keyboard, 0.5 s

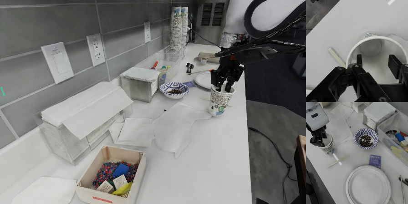R 276 300 540, 1 100 -1, -93 1 -38, 48. Camera 413, -1 54 84, 100 1 0

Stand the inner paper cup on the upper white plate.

> r1 x1
